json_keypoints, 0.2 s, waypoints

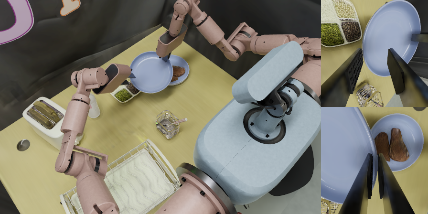R 568 -266 197, 20 3 -98, 6 -100 -2, 6. L 581 -49 214, 12 -69 -71, -26 -72 65, 35. Camera -32 347 1131, 38 -37 -85, -69 -72 0
{"right": {"points": [544.3, -268.8, 314.6, 567.7, -252.6, 197.3, 569.1, -278.6, 196.9]}, "left": {"points": [566.8, 33.5, 299.4, 574.3, -69.2, 231.8, 588.5, -29.5, 195.8]}}

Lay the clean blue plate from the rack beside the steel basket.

{"right": {"points": [543.7, -268.9, 314.7, 567.8, -255.3, 197.5, 568.9, -275.3, 197.1]}, "left": {"points": [567.7, 37.1, 306.0, 575.7, -65.2, 237.8, 589.7, -24.9, 201.8]}}
